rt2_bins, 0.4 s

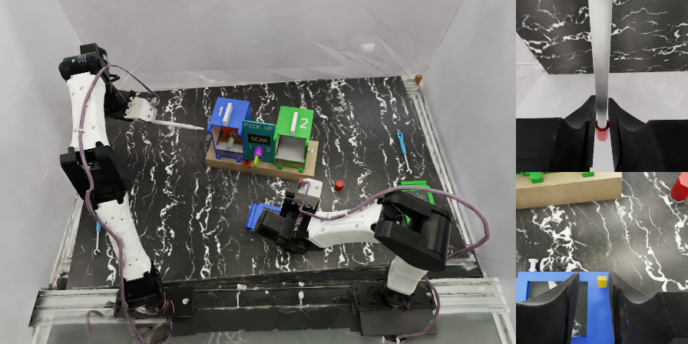R 237 -76 55, 85 -18 -49, -27 -96 -11, 32. L 477 427 197, 25 -4 -97, -94 21 -25, 11. Camera -184 18 967, 51 1 -86, -2 -100 -3

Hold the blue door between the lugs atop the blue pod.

0 128 129 129 129 128 128 165 128 128 128 128 128 128 255
